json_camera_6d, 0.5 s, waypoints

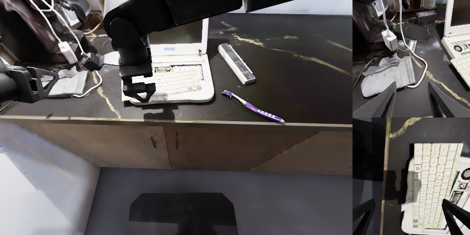R -87 -89 412, 1 46 89, -17 -88 45, 99. L -327 -104 391, 15 -45 88, 99 14 -10, 47. Base. Camera 407, -1 -50 -86
{"right": {"position": [-0.087, -0.089, 0.412], "rotation": [-0.986, 0.153, -0.070, -0.168, -0.875, 0.453], "gripper": 0.099}, "left": {"position": [-0.327, -0.104, 0.391], "rotation": [0.082, -0.882, -0.463, 0.985, 0.142, -0.097], "gripper": 0.047}, "base": [0.000, 0.000, 0.000]}

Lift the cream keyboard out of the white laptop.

{"right": {"position": [-0.087, -0.088, 0.412], "rotation": [-0.984, 0.160, -0.072, -0.175, -0.875, 0.451], "gripper": 0.099}, "left": {"position": [-0.327, -0.104, 0.392], "rotation": [0.085, -0.883, -0.461, 0.985, 0.145, -0.095], "gripper": 0.048}, "base": [0.025, -0.004, 0.000]}
